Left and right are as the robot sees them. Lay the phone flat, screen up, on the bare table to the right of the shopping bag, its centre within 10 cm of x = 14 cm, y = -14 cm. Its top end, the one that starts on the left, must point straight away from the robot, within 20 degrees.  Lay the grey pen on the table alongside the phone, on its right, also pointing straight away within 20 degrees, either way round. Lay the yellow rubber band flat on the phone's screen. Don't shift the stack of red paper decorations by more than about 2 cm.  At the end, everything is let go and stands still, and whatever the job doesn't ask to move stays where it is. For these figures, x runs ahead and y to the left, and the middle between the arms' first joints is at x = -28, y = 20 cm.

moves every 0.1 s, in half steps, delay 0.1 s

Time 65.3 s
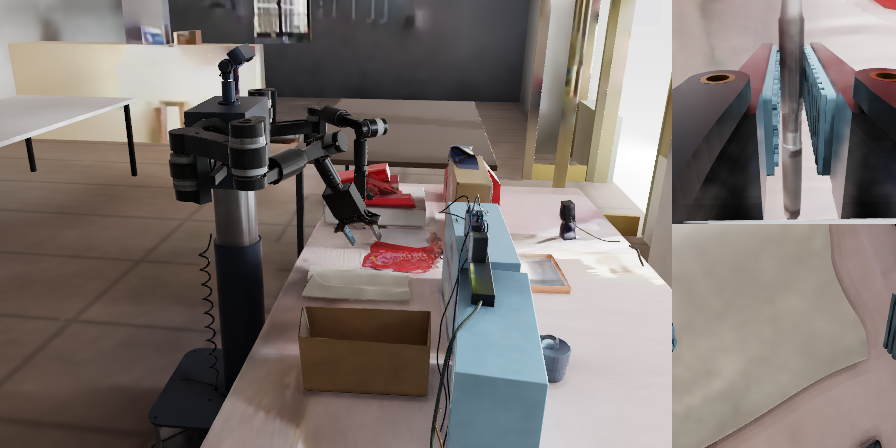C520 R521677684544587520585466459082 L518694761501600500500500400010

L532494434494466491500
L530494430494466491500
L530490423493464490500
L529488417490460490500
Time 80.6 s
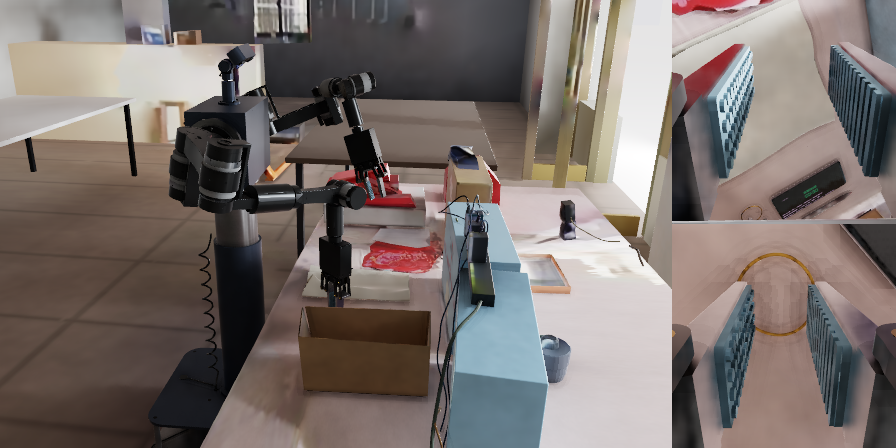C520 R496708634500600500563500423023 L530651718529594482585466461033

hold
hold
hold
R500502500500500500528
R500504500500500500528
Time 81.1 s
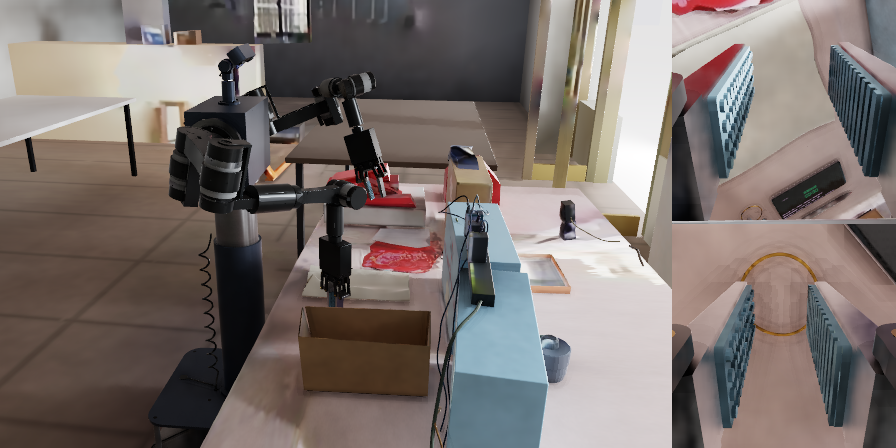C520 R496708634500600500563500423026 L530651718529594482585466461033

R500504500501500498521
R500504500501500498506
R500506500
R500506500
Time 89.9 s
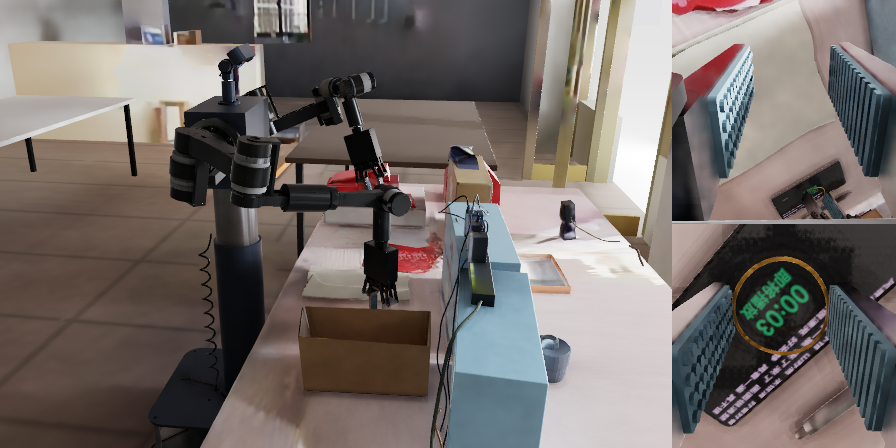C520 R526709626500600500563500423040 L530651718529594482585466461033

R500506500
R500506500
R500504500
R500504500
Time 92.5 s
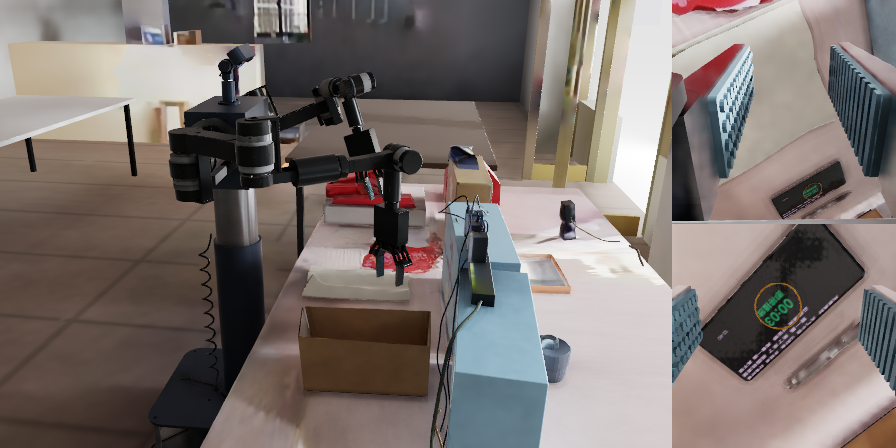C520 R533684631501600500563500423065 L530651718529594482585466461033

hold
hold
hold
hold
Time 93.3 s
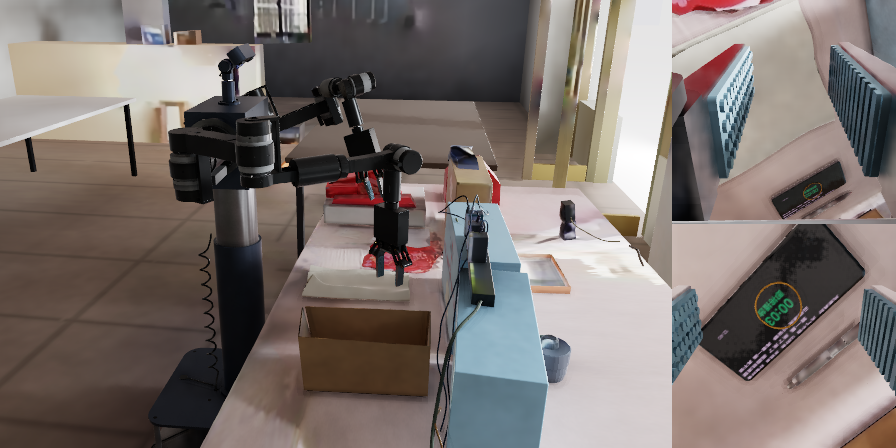C520 R533684631501600500563500423065 L530651718529594482585466461033

hold
hold
hold
hold
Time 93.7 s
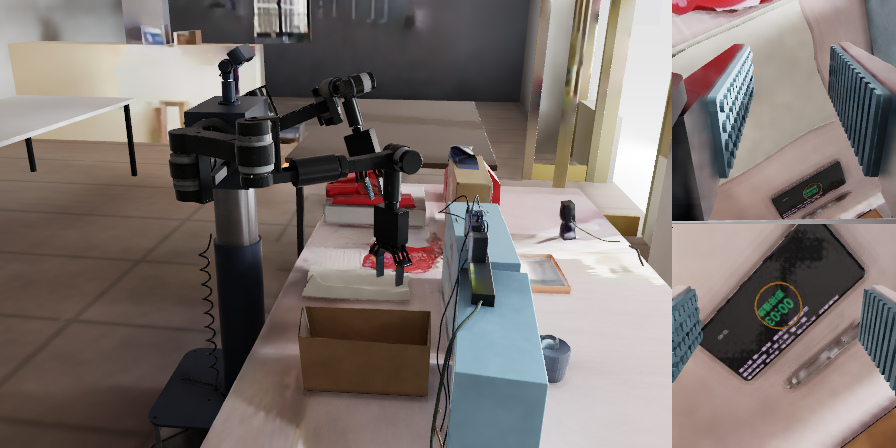C520 R533684631501600500563500423065 L530651718529594482585466461033

done
